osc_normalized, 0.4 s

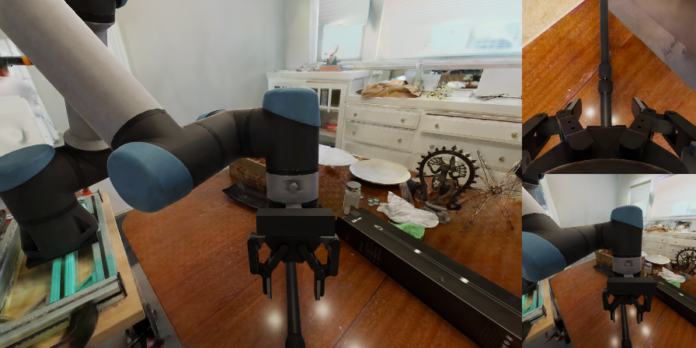R 321 -505 127, -17 -20 -96, -75 66 0, 66. Camera 145 -685 462, 51 73 -45, 80 -60 -6

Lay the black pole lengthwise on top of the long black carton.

[-0.075, -0.116, -0.329, 0.000, 0.000, 0.000, -0.56]
